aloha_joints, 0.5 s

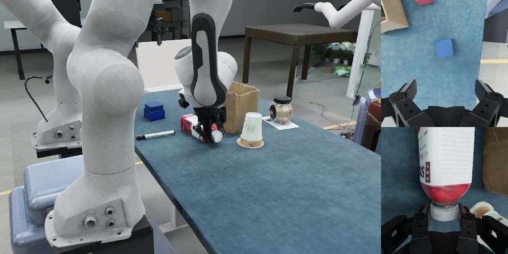R joints 3 21 21 -139 -110 168 -16, 422 1 39, 42 9 -91, 89 16 42, 38. L joints 8 -39 12 -154 8 116 58, 319 370 297, 0 0 -100, -100 -1 0, 85. Camera -143 -932 518, 41 83 -38, 90 -44 1
[0.140, -0.674, 0.208, -2.689, 0.140, 2.022, 1.017, 1.00, 0.054, 0.375, 0.359, -2.423, -1.928, 2.933, -0.287, 0.45]

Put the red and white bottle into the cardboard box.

[0.140, -0.674, 0.208, -2.689, 0.140, 2.022, 1.017, 1.00, 0.053, 0.362, 0.365, -2.432, -1.949, 2.921, -0.257, 0.00]
